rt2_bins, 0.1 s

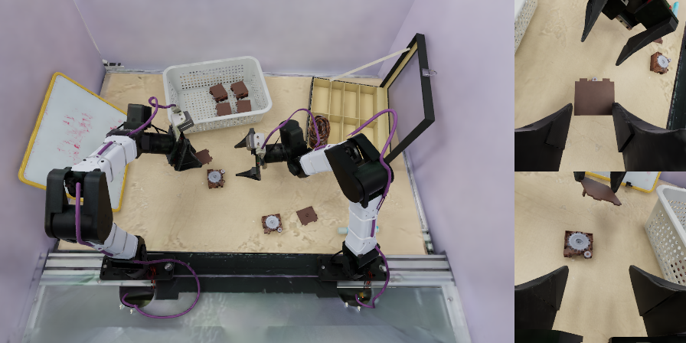R 319 30 83, -1 98 -22, 96 7 26, 87. L 301 155 128, 22 -86 -47, -88 -38 29, 56. Camera -186 12 975, 46 -4 -89, 0 -100 4

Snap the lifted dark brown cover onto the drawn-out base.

0 128 131 120 128 133 128 7 126 133 123 134 120 120 212
